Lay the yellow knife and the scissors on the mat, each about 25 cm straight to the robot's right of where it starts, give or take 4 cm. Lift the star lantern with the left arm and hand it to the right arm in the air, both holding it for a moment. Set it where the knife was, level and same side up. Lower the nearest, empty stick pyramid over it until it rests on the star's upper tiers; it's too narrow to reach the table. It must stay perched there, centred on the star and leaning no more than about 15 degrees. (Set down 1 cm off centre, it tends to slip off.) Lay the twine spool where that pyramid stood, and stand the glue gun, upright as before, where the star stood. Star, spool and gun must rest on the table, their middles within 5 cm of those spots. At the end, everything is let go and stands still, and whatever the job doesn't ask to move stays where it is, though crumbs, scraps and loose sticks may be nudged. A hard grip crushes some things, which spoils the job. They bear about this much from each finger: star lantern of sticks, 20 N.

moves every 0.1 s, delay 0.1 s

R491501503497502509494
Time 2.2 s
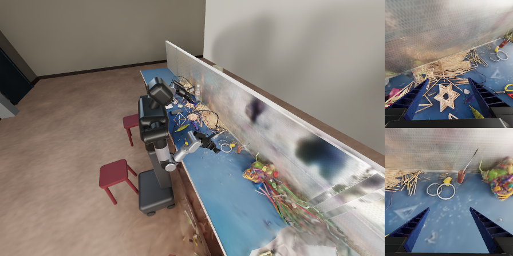C542 R553720433573558535545497411104e459714392 L511689561582557503504500400104e408691558

R482502507494504517494
R480498514492504520490e571471472
R478501515491504523493e599432425
R477505508488505524490e600407430
R474509503487509526493e583407464
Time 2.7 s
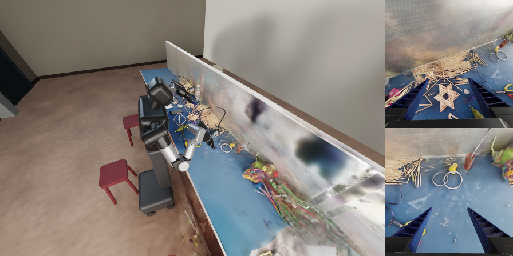C542 R543721442551582526541504409089e484700384 L511689561582557503504500400104e408691558

R478509499491520520491e555430491
R486504501497526510494e529460506
R485505508502524506492
R485505510503524505494
R485506512503523506492e512484513
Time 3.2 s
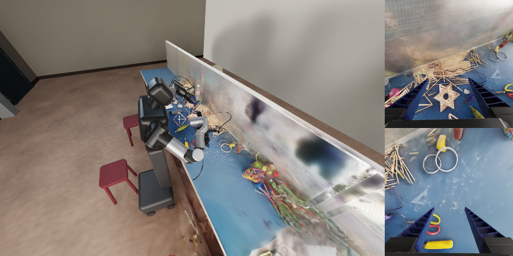C542 R533724444536593506497508400076e505677380 L511689561582557503504500400104e408691558

R485505512503523506494
R487505510503524505492
R485506512503524506495e507492514
R485506511503524506492e506492514
R486506512503524505494
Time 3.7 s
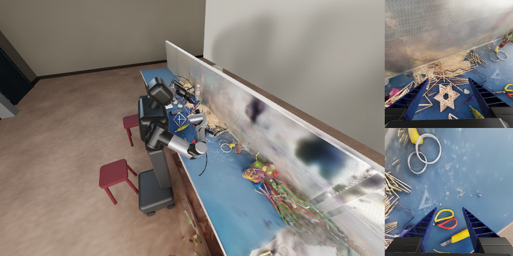C542 R525727450526597498452511413064e508674388 L511689561582557503504500400104e408691558

R486506512503525505492
R485506512504525506495
R485506512504524506492
R485506512504524506494e501499508
R485506512503524506492e502498507
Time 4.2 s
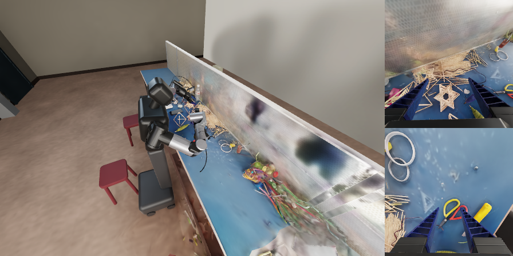C542 R518730456515599496420510441053e509675394 L511689561582557503504500400104e408691558

R486506511503524505495
R485506512504525506492
R485506512504525506494
R487506512503523505493e501497502
R488505511503521505500e503493499
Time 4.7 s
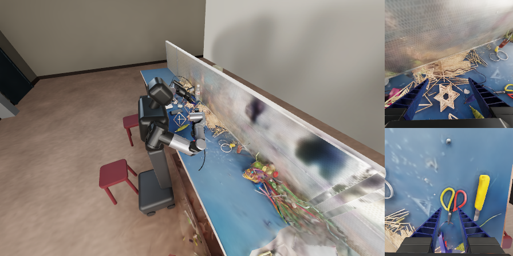C542 R510733463503600498401503484041e508677397 L511689561582557503504500400104e408691558

R495503504501511502500
R498501501
hold
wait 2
R499509501
R498517502
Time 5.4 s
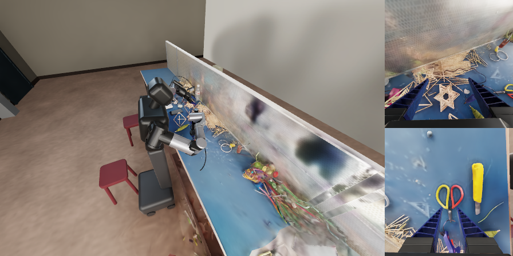C542 R508735465501600500400501498038e508676397 L511689561582557503504500400104e408691558

R498525500
R499528500500501501500e501498494
R498524499e503494495
R501518497
R501512499
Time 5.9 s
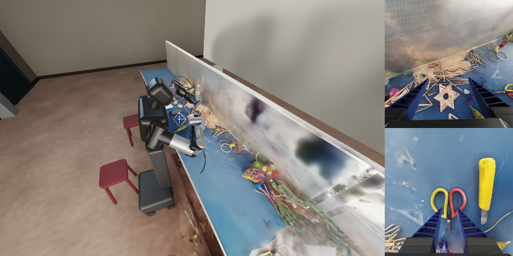C542 R507746465500600500400500499038e508677396 L511689561582557503504500400104e408691558

R500508499
R500504500500500500461
R500502500500500500461e502495499
R500501500500500500476e503495499
R500501499500500500477
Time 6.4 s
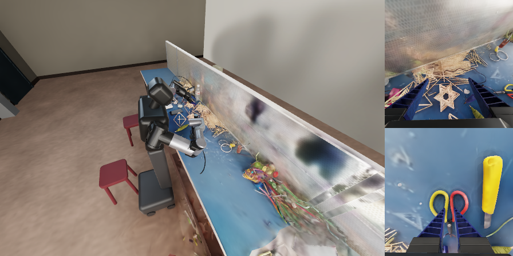C542 R507748465500600500400500499023e508677396 L511689561582557503504500400104e408691558

R500501499500500500477
R500501499500500500477
R500495499
R500489499
R500478501
R501471503
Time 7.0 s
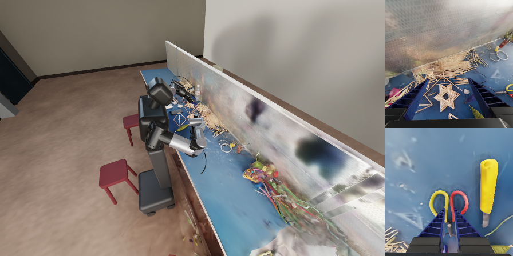C542 R507746464499600499400499499023e508675395 L511689561582557503504500400104e408691558

R502481503e507484501
R502493503e504489500
hold
hold
hold
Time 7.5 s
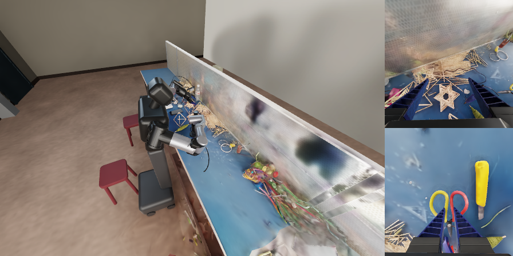C542 R507740465500600500400500499023e510671393 L511689561582557503504500400104e408691558

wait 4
R503499490
R506499481
R509499470
R511498463
R515497453e493485453
R517497447e488483449
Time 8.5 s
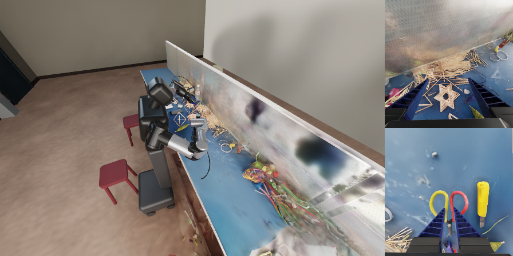C542 R513739448500600500400500499023e508666379 L511689561582557503504500400104e408691558

R519497442
R518497441
R519497441
R518497442
R516505449
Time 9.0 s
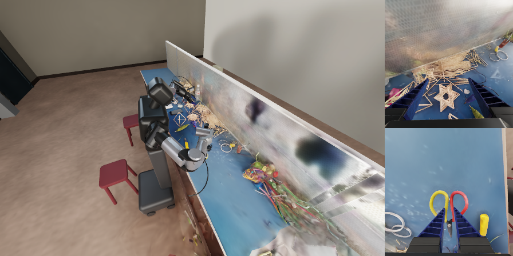C542 R522737418500600501400500498023e498657356 L511689561582557503504500400104e408691558

R515512457e481496479
R508520475e489508490
R504525488
R500521497
R499515497
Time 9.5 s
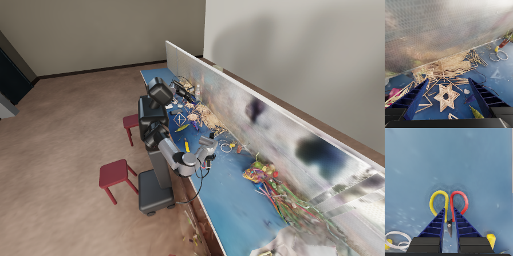C542 R526746406500600500400500499023e492656349 L511689561582557503504500400104e408691558

R500507499
R500503499
hold
hold
R500501499500499500514
R500501499500499500515
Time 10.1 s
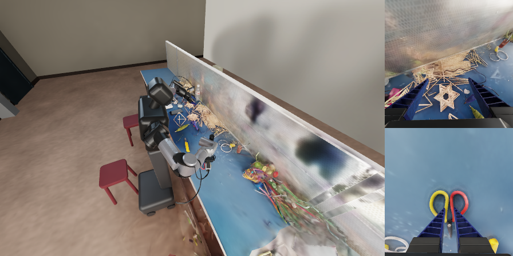C542 R526748406500600501400500499024e492658349 L511689561582557503504500400104e408691558

R500500499500500500512
hold
hold
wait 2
R500493500 L500509501500499506500
R500487501 L499518502500498513500
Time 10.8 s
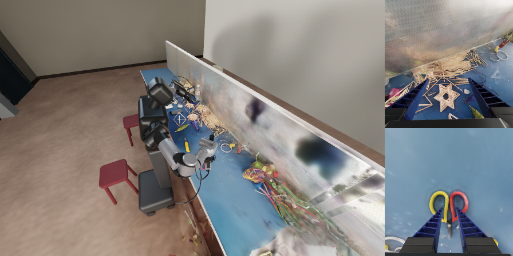C542 R526747405500600500400500499036e492657349 L511691561580560504505500400104e410689560

R500477502 L500525503501497518500
R500470502 L500528504501497520500
R494470510 L500530504500497521495e520466518
R487474518500498500500 L500530505500497521495e521463516
R474486532500495500500 L499531506501497521500
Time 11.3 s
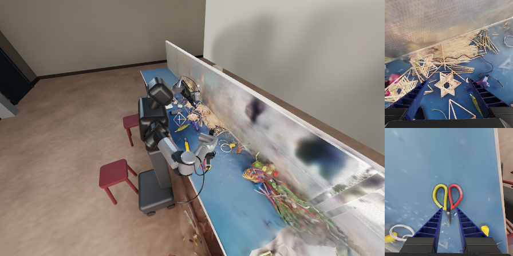C542 R524736408499600500400499499036e493653349 L510703563557582507509503400101e419678565

R466496542500494499500 L499531504501496522500
R459501546500493500505 L500530504501496522500e537480498
R460500546500493500505e519529531 L500529503500497521500e536480495
R460500546500493500505e520529538 L499528507501496520495
R460500547501493500500 L499528504501496520495
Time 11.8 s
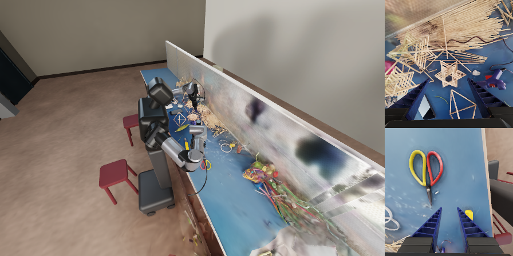C542 R505734432500600500401500489041e501662363 L510721565518598511514509401097e438667565

R463501542500493500500 L499523503500497517500
R466501538500494500500 L499517503500498513500e527486488
R472501532500495500500e514501541 L499509502500498507500e513484497
R476500527500496500500e512493536 L500502504
R483500519499497500500 L500499503
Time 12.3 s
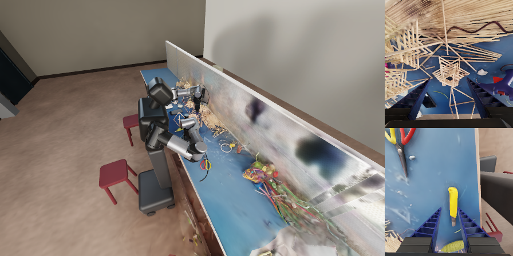C542 R489734450500600500402500481043e509669383 L509728566498599512515512402095e450664559

R487501514499497500500
R494501506 Le499491503
Re503492503 Le499491503
Re503492500 L500499502
hold
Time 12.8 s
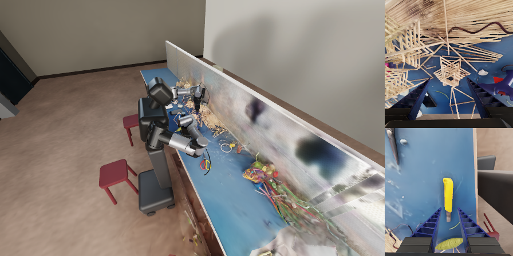C542 R485734454499600500402499478043e511668390 L509728567498599512515512402095e450662560

hold
hold
hold
hold
hold
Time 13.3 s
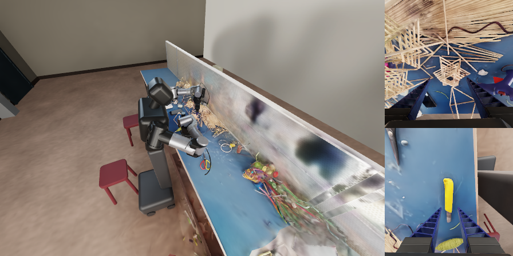C542 R485734454500600500402500478043e511667390 L509728566498599512515512402095e450662560

hold
hold
R500508500 L499511500
R501516500 L499521500
R500523500 L497532500
R500526500e497507498 L498536499
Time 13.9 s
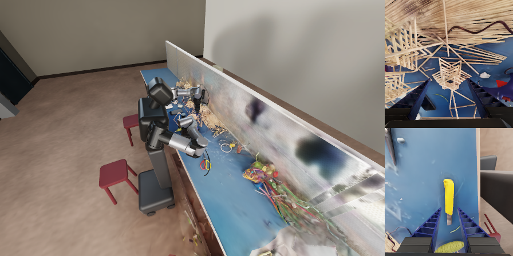C542 R486740454500600500402500479043e510669389 L510735567499599512515512402095e449664560

R499517499e499501498 L497524499e500503499
R501511498 L498517499e501499500
R502511500 L500516502
R500511499 L499516500
R499508500 L498512499
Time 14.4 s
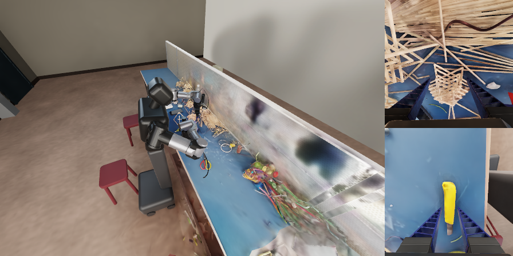C542 R486747454500600499402500479043e509671389 L509745567499599512515512402095e449666559

R500504500501500500495 L499506499500500500495
R500501500500500500495 L499503499500500501495
R500500500500500499493 L499501499500501501493
R500500501500499500493 L500501499500501500493
R499500500500499500493 L500501499500500500493
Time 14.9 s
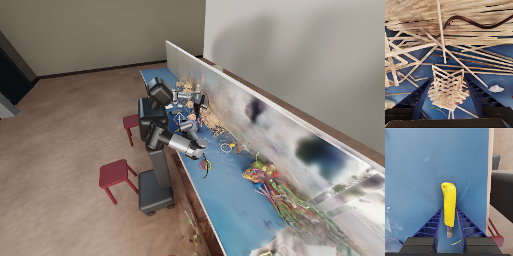C542 R486748454500600500402500479034e509672389 L509747567498599512515512402085e450667558

R500500500500500500493 L499501499500500500493
R500499500500500500493 L499500500500500500493
R500500500500500500493 L499500500500500500493
R500500500500500500493 L500500500500500500493
R500500500500500500495 L500500500500500500493
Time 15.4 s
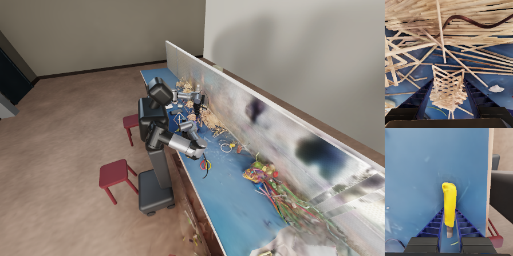C542 R486748454500600500402500479028e509672389 L509747567498599512515512402075e449668558

R500500500500500500495 L500500500500500500495
R500500500500500500506 L500500500500500500495
R500494500 L500496500500500500506
R500488500 L500492499
R501479501 L501485500
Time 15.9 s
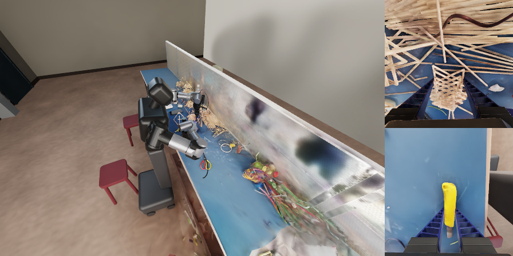C542 R486746454499600499402499479028e510671389 L508746567498599512515512402075e449667559

R501473501 L502480500
R501482502 L503482500
R501495501 L503487499
Re502492500 L501491500e500489503
Re503490500 L501492500e500488503
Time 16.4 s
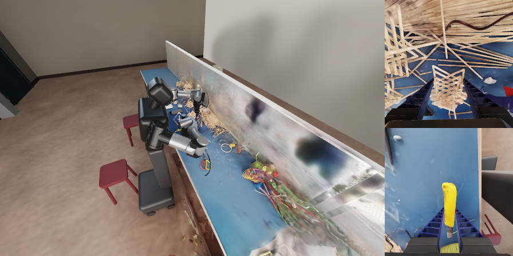C542 R486739454500600500402500479028e511668389 L509739566498599512515512402075e449664560

L501493502
L501494500
L500494500
L501494500
L501496500
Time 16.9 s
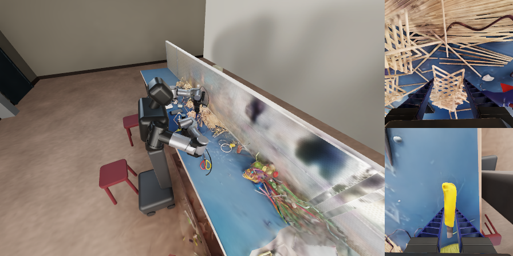C542 R486739454500600500402500479028e511666389 L509736566498599512515512402075e449661560

L501498500
hold
hold
R503499491 L503492493500496500500
R507499481 L505485487500491500500
R510498470 L509478478500487499500
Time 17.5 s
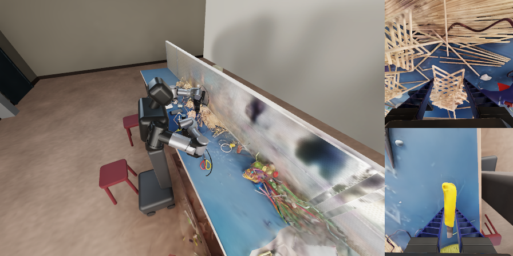C542 R487739451500600499402500479028e511664386 L509734565497599512520513403075e450660560

R512498463 L509473473500484499500
R515498454 L511471465500482499500
R516497447 L511472460500479500500e519480487
R518497442e464473438 L510477454499479500500e519480486
R519497441e458468444 L508482457501479500500
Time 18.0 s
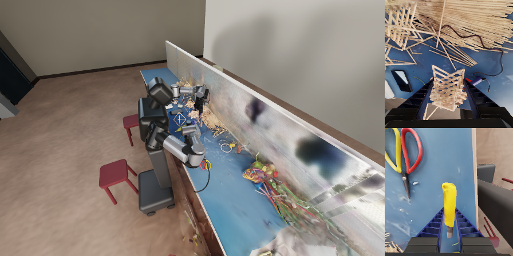C542 R495738425500600500402500478028e500652359 L514719546493599509557512419075e459654554

R519497441 L505490453501479500500
R520497441 L505493450500479500500
R518504449 L501496449500479500500e513493485
R516512457 L497497449500479500500e510491488
R508521473 L490500453501479500500
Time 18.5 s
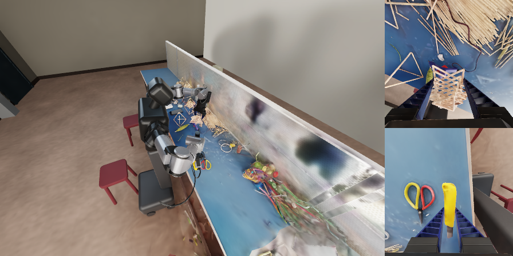C542 R504739398500600500403500478028e484637342 L515716520489599506586512450075e466651547

R504526486 L486502452500479500500
R500521496 L480503453500480500500
R500514497 L476503454499480500500e501493499
R501507499 L473504457499480499500e500489501
R500503499 L472504464501480499500
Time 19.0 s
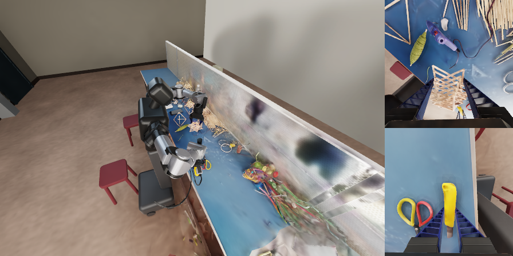C542 R505747395500600500402500479028e483639341 L506717498488599501598512486075e468650544

L473504467501483500500
L476504470500486501500
L482504477500490501500e502493497
L486503483500492500500e502490498
L494501494501496499500
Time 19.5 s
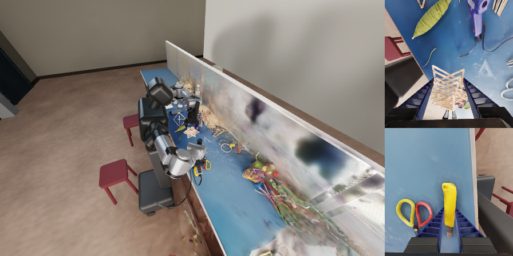C542 R505747395500600500402500479028e483640341 L494718482488599498598512517075e469649543

L497501499
hold
hold
hold
R500500500501500500516
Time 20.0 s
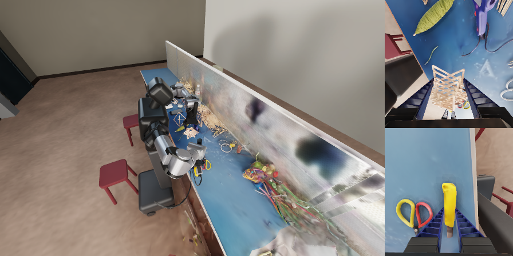C542 R505748395500600500402500479028e483640341 L493718482488599498598512517075e469647542

R500500500501500500516
R500500498500500500510
hold
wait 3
R500492501
R500485501501500501500
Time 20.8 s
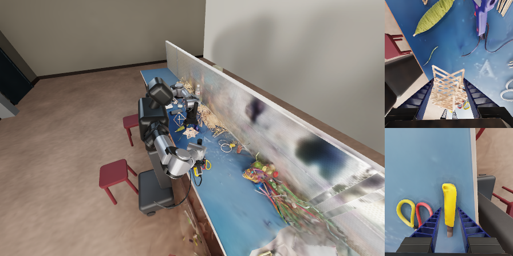C542 R505747394499600500402499479043e482638341 L493719482488599498598512517075e469647542

R501475505503499501500
R502469508504500501500
R503464521504501501508
R503462533505500502508
R502463546506500502514
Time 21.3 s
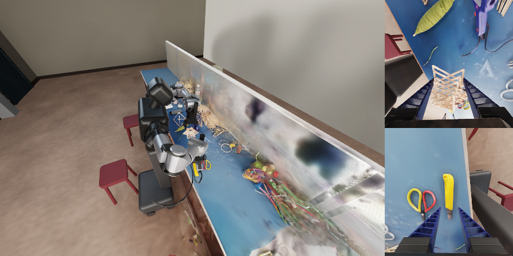C542 R504731402494600507402496480050e482633342 L493719482488599498598512517075e469647542

R503465552506501502511
R503465556507500502515
R504465555507500502510
R500469557507501502515
R497472558507501502511e532522531
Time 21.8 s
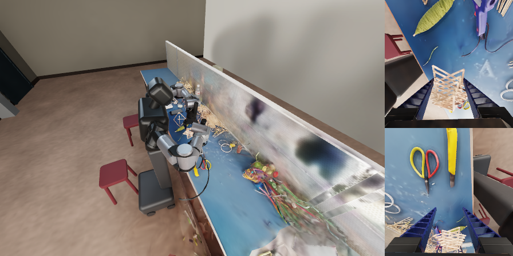C542 R504714430489598518402492483073e494639351 L493719482488599498598512517075e469647542

R493478556506500503514e530522534
R492482553506500503509
R491489544505500502510
R491494537504501501506
R493497528503501501506
